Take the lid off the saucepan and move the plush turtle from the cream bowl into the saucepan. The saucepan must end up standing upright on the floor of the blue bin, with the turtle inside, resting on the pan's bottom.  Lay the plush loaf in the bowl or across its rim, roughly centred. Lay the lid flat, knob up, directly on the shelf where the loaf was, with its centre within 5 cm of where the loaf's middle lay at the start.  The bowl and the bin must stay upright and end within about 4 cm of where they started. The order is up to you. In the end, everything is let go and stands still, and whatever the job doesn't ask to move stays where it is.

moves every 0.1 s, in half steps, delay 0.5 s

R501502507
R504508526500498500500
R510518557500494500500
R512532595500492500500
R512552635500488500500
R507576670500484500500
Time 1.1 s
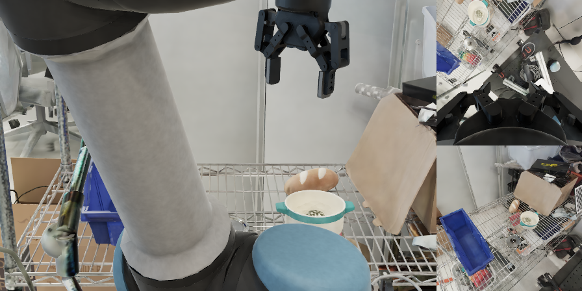C521 R533566480498600499570501429085

R498604699501482498500
R486634722501480498500
R485614675501484498500
R471638682500482500500
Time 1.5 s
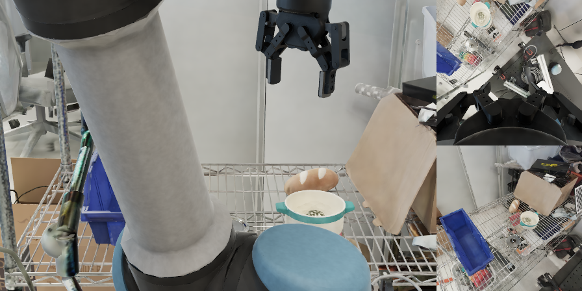C521 R534568485498600499571501430085

R455664684498482499500
R459636644498486499500
R443664652498484499500
R428688650501482498500
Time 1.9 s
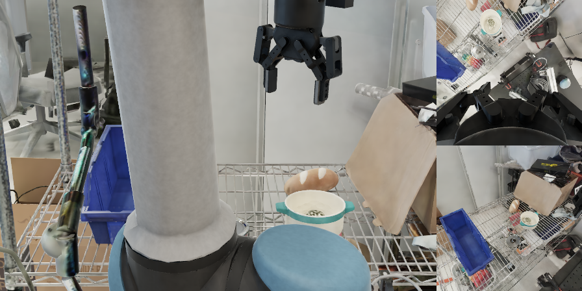C521 R534580511499600500577501436085

R439656615501486498500
R429678615501484498500
R419690606501484498500
R412704599500484500500
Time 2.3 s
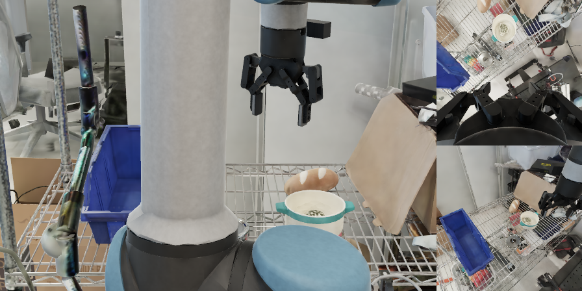C521 R530597531499600499581500441085

R409702584500486500500
R418680566498488499500
R436638544498490499500
R457592527498494499500
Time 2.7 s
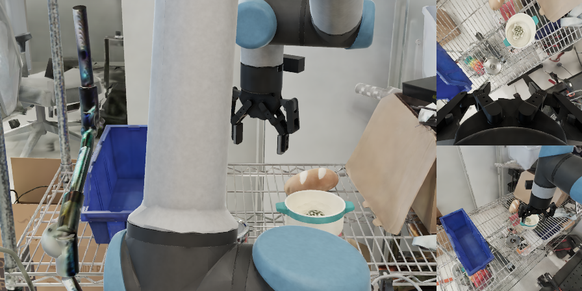C521 R523614545500600500584500446085

R475556513
R487530505
R493516501
R496510498
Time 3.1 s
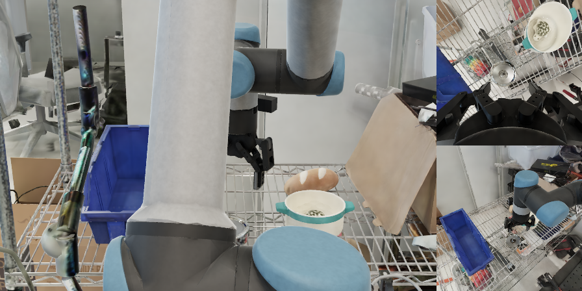C521 R513637555500600500587500451085

R498506499
R499506497
hold
hold
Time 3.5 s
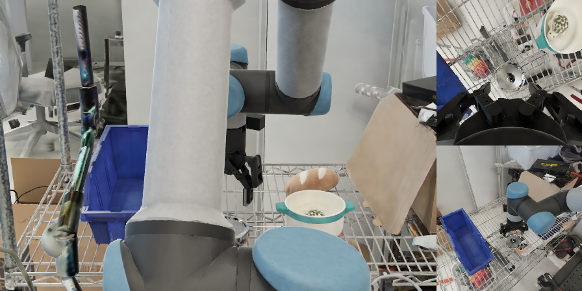C521 R509645558500600500588500453085

hold
hold
hold
R501512498500500500468
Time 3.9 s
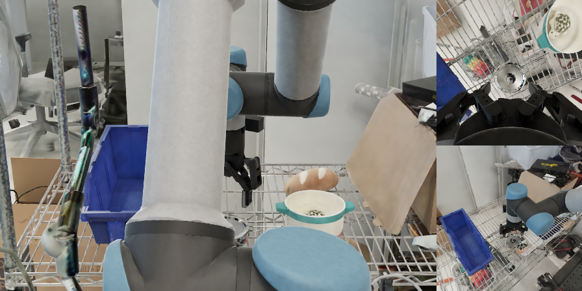C521 R509646558500600500588500453085

R499522497500500500468
R499528497500500500468
R499532497
R499534497500500500468
R499534497500500500483
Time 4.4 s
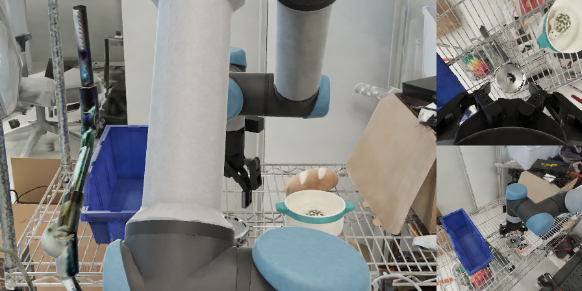C521 R509647558500600499588500453085

R499530497500500500487
R499526497500500500487
R501522498
R501520498
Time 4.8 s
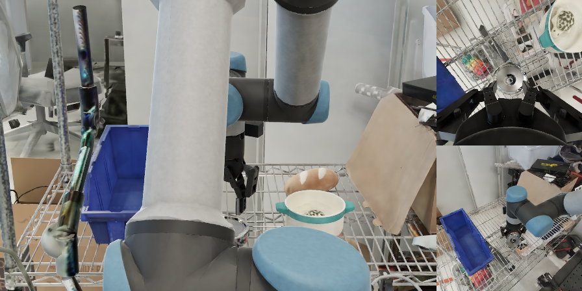C521 R509649558500600500588500453055

R501520498
R501516498
R501510498
R501506498500500500460
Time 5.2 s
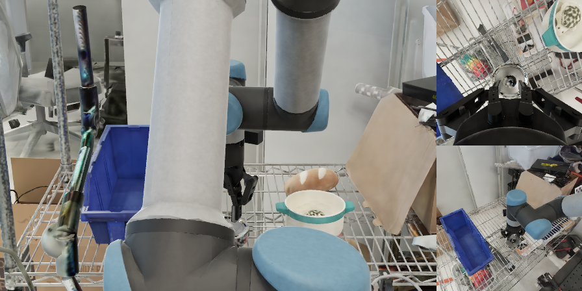C521 R508653558500600500588500453040

R500504500500500500460
R500502500500500500460
hold
R500502500500500500473
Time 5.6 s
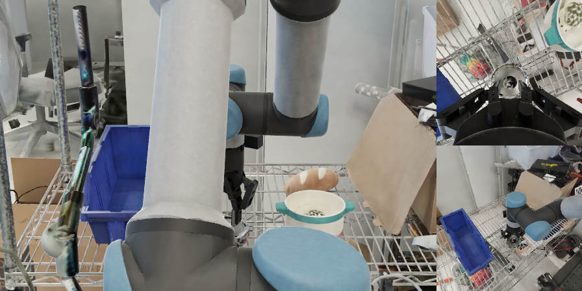C521 R508655558500600500588500453040

R500500500500500500484
R500500500500500500484
R501500498500500500484
hold
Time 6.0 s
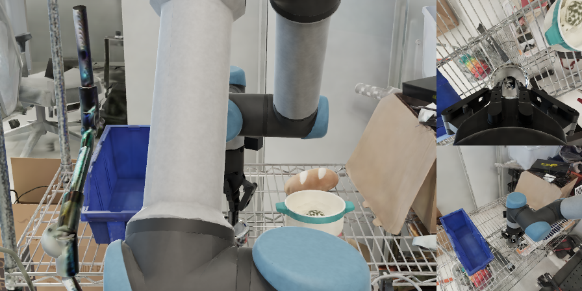C521 R508656558500600500588500453021

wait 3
R501488498
R501476498
R501464498
R500458500
R499464502
R501470503
R500478504
R500482504
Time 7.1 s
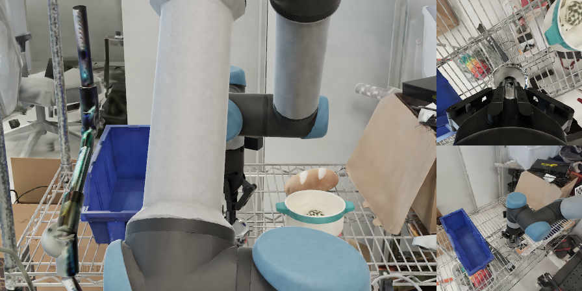C521 R508655557500600500588500453016

R500486504
R500486504
R500488504
R500490504
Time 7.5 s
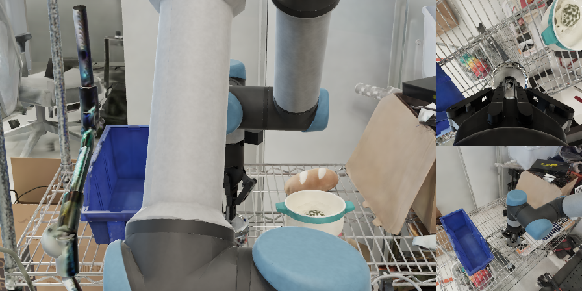C521 R508652557500600499588499453016

R500494504
hold
hold
hold
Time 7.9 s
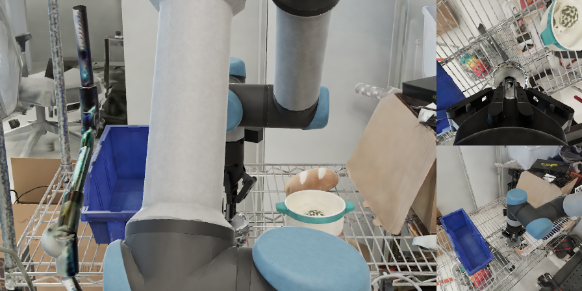C521 R508651557500600499588500453016

R501504498
R501504498
R499504497
R499504497
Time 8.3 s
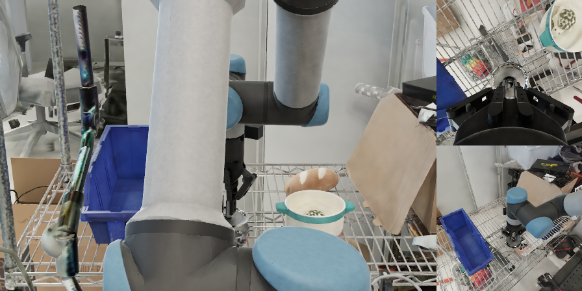C521 R508650558500600500588500453016

R501504498
R501504498
R503504508500504500490
R511506538500518500490
R526506580500536500490
R542508622500554500490
R556510654500572500490
R566510670499582502490
R570512667499584502490
R566512650499576502490
R553510616500560500490
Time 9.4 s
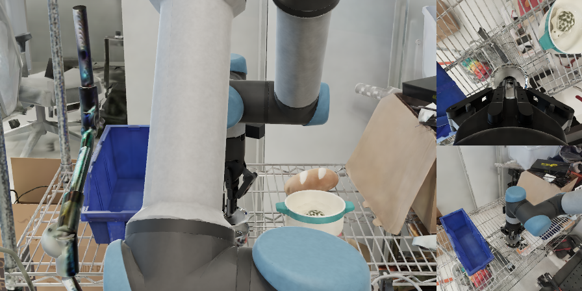C521 R509650562500600500585500447016

R536508575500540500490
R522506545500524500490
R514504524500514500490
R508502510498508499490
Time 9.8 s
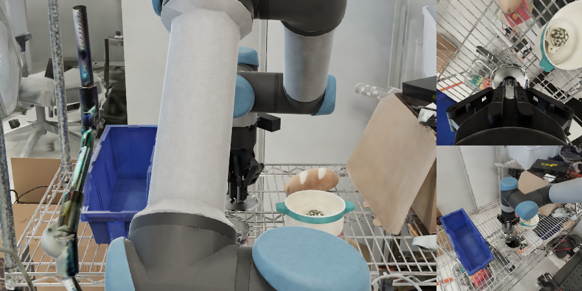C521 R516651581500600500565500424016

R506502505
R504502502
hold
hold
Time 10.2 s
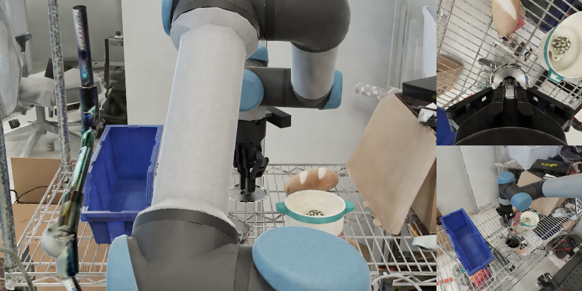C521 R521652592500600500549500413016

hold
hold
hold
R500510500
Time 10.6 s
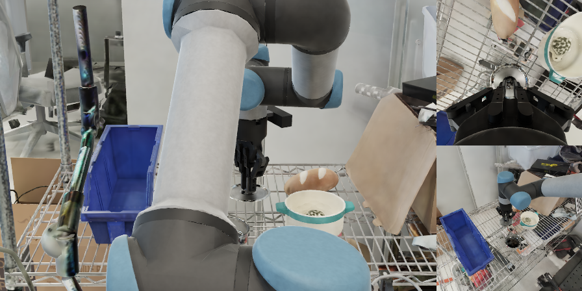C521 R522652593500600500546500411016

R500522500
R500528500
R500538500
R500542500
R498540499
R499536497
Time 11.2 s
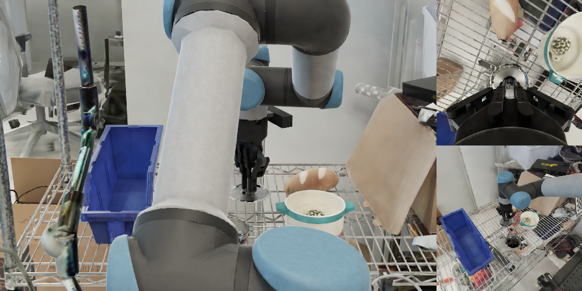C521 R522653593501600499546499411016

R499530497
R499526497
R499522497
R499518497
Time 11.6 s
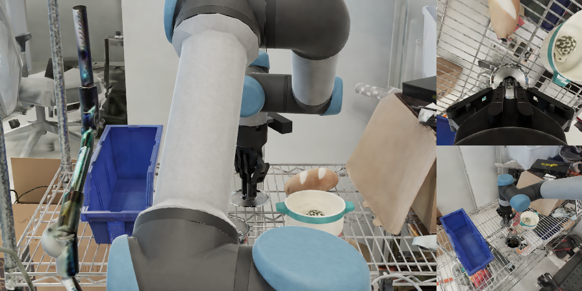C521 R522657593501600499546499411016

R499512497
R499508497500498500518
R499506497500498500518
R499504497500498500518
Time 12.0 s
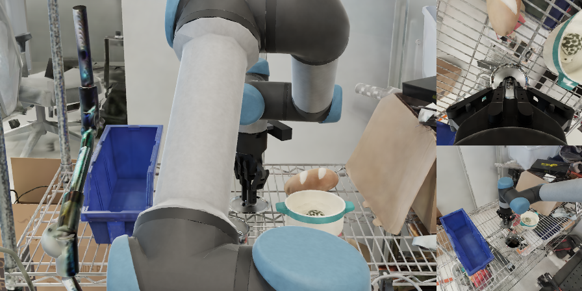C521 R522661593501600500546499411016

R498502499500500500518
R500502500500500500512
hold
hold
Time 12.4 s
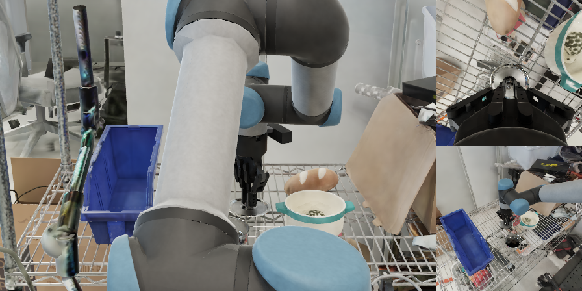C521 R522662593501600500546499411016

hold
hold
hold
hold
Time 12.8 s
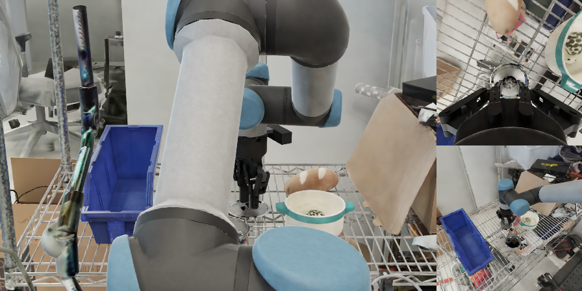C521 R522662593501600500546499411033

hold
R500486500
R500474500
R500462500
R499460502
R499452502
R501448503
R500444504
R500448504
R500446504
R500444504
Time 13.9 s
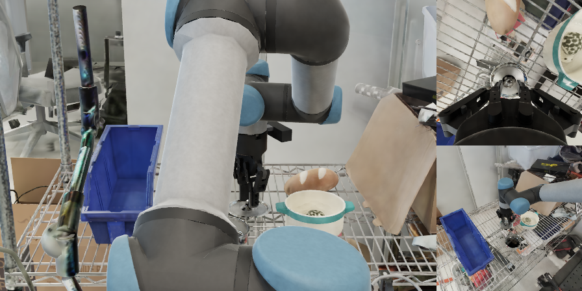C521 R522660592500600499546499411033

R500442504
R500446504
R500458504
R500468504
